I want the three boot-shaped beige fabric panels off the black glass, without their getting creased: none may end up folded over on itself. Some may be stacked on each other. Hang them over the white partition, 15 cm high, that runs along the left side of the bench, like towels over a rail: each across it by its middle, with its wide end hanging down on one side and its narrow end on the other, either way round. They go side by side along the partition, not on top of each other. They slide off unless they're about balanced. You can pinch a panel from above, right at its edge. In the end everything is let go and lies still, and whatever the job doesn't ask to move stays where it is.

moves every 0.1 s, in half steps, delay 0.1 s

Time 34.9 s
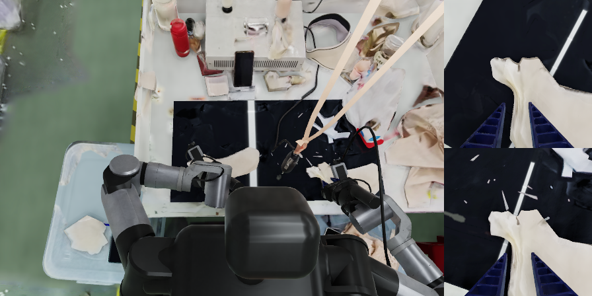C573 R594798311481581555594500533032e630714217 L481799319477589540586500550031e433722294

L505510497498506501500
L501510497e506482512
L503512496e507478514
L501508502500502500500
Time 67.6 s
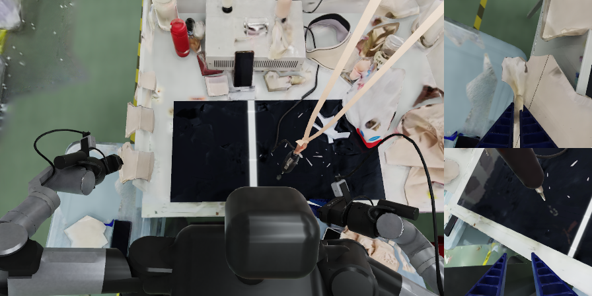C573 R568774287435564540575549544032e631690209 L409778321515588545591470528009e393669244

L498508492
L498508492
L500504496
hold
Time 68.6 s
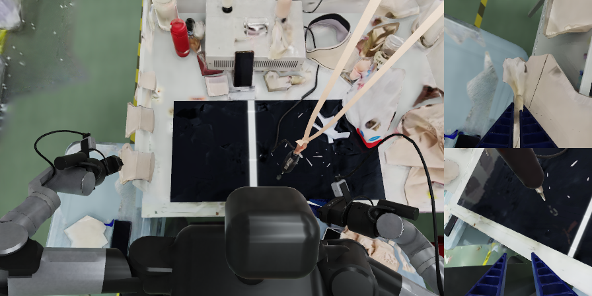C573 R568774287435564540575549544032e631690209 L409779320516589544591470528014e393670244

L498500501500500500517
hold
hold
hold
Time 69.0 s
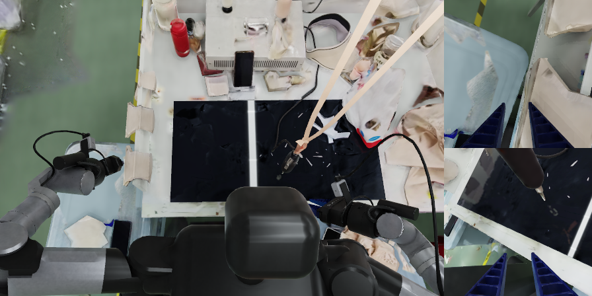C573 R568774287435564540575549544032e631690209 L408779320516589544591470529031e393670244

hold
hold
hold
L500490500501500502500
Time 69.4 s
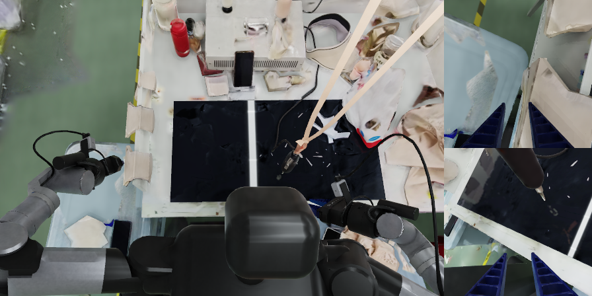C573 R568774287435564540575549544032e631690209 L409779320516589544591470528031e393669244

L498478501500500504500
L499448503501504511500
L501424506503506514500
L503406514504506512500
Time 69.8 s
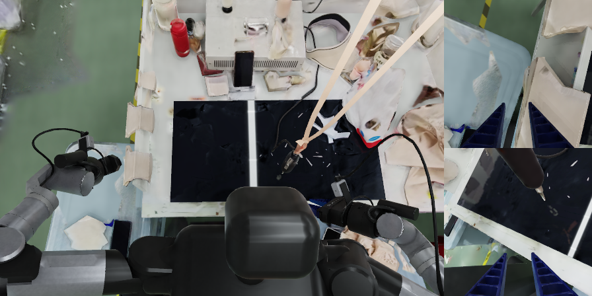C573 R568774287435564540575549544032e631690209 L408773319511590542593475528031e393666241

L503398519503504510500
L503404528504502507500
L504416529505502504500
L501440524
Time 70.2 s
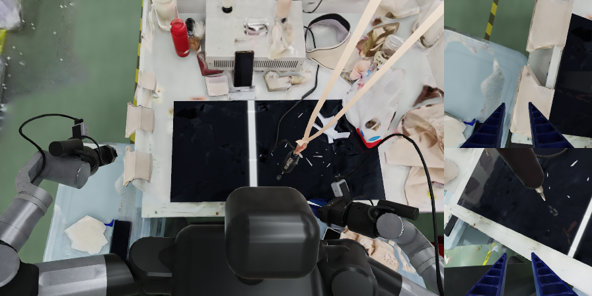C573 R568774287435564540575549544032e631690209 L408755322507590542595481526031e395662236

L498460519
L500480509
L501490506
L502496504
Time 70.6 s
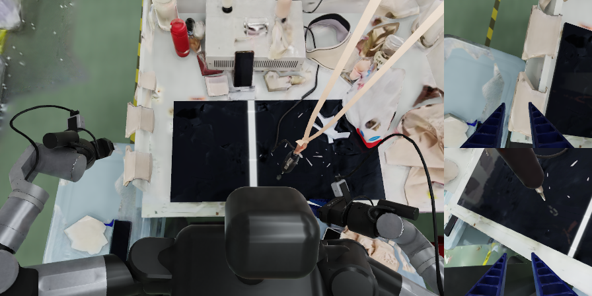C573 R568774287435564540575549544032e631690209 L408748325506590543595482525031e396661235

L502496504
L502496504
L501496502
hold
hold
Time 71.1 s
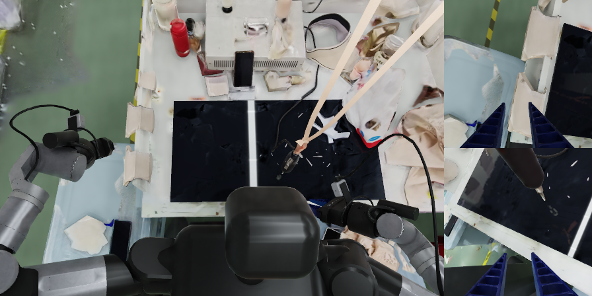C573 R568774287435564540575549544032e631690209 L408748325506590544595482525031e396661235

hold
hold
hold
hold
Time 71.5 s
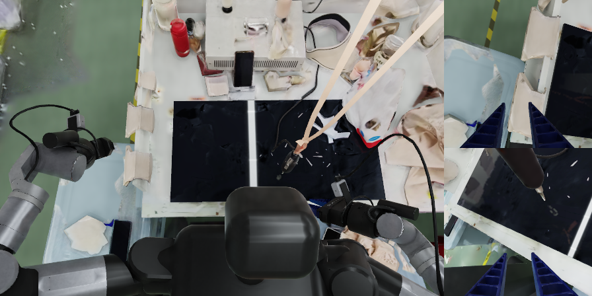C573 R568774287435564540575549544032e631690209 L408748325506590544595482525031e396661235

hold
hold
hold
hold
